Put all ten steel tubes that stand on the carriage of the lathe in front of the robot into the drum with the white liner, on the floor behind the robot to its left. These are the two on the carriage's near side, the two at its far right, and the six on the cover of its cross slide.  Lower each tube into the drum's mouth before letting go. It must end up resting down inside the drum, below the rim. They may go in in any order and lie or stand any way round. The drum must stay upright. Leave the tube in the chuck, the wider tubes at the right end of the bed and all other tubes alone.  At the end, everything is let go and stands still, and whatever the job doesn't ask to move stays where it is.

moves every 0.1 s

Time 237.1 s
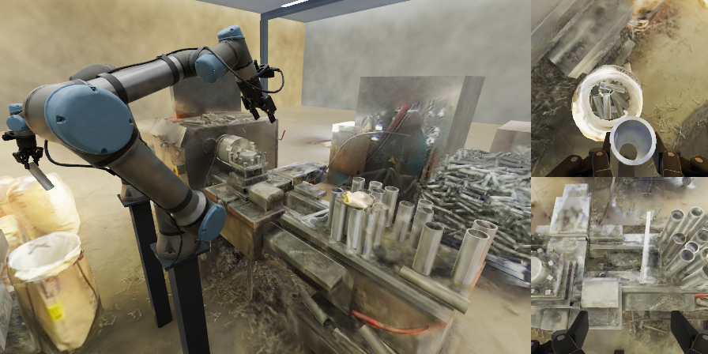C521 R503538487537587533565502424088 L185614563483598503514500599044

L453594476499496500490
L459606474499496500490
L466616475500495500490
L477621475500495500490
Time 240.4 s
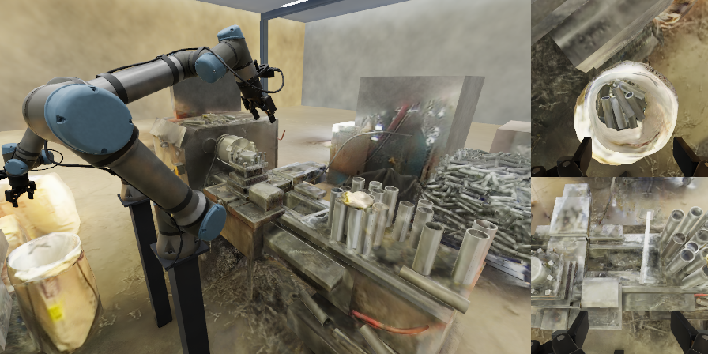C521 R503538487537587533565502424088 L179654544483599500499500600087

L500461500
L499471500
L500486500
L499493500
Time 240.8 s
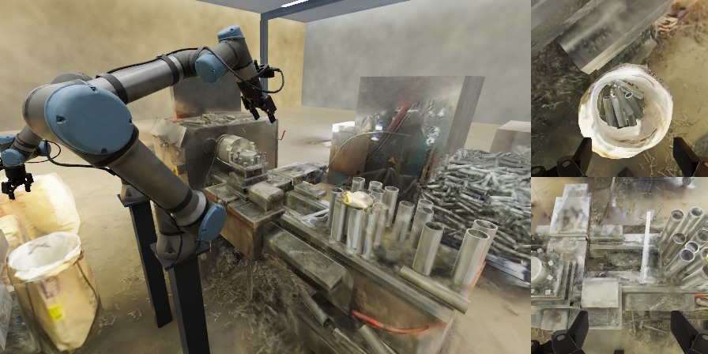C521 R503538487537587533565502424088 L179645544483599500499500600087

hold
hold
hold
hold
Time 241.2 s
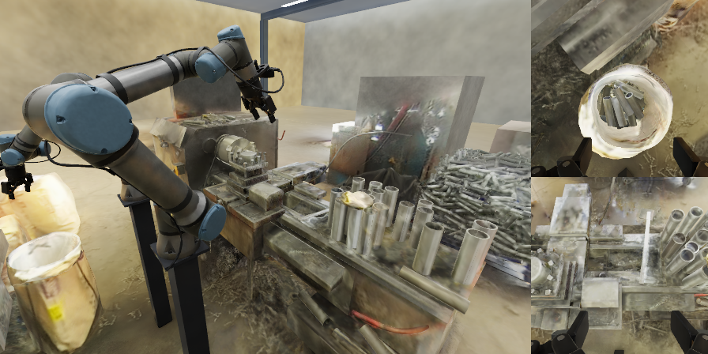C521 R503538487537587533565502424088 L178645544483599500499500600087

hold
hold
hold
hold
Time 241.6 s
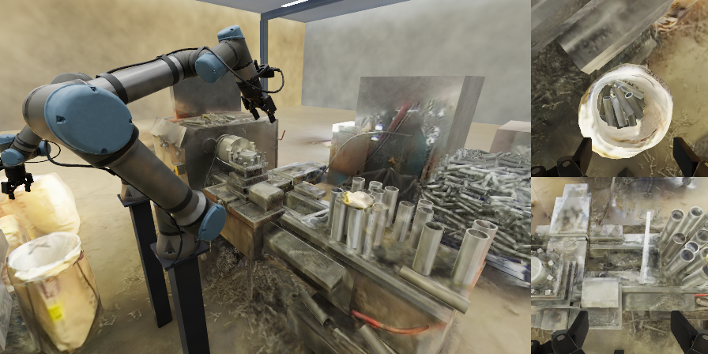C521 R503538487537587533565502424088 L178645544483599500499500600087

hold
hold
hold
hold
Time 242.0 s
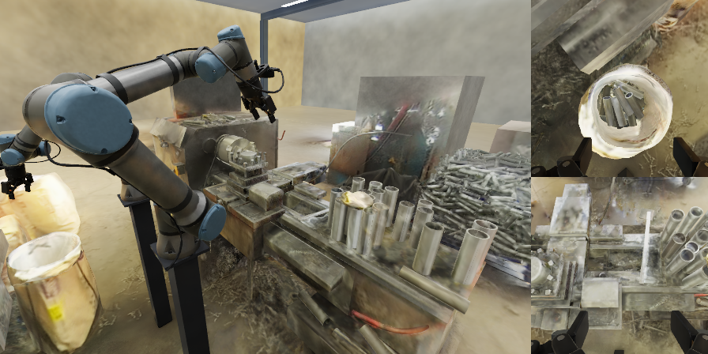C521 R503538487537587533565502424088 L178644544483599500499500600087

done
